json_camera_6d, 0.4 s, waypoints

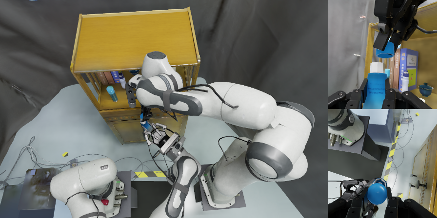R -97 34 957, -22 65 73, -26 -76 60, 34. L -93 83 1012, -73 -67 10, 67 -70 26, 32. Camera 1081, -2 -46 -89
{"right": {"position": [-0.097, 0.034, 0.957], "rotation": [-0.942, 0.057, -0.330, -0.255, -0.760, 0.597], "gripper": 0.034}, "left": {"position": [-0.093, 0.083, 1.012], "rotation": [0.108, -0.256, -0.961, 0.670, -0.695, 0.261], "gripper": 0.032}}

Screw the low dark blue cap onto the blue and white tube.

{"right": {"position": [-0.098, 0.034, 0.957], "rotation": [-0.942, 0.060, -0.329, -0.257, -0.759, 0.598], "gripper": 0.000}, "left": {"position": [-0.093, 0.082, 1.009], "rotation": [0.107, -0.252, -0.962, 0.670, -0.696, 0.257], "gripper": 0.000}}
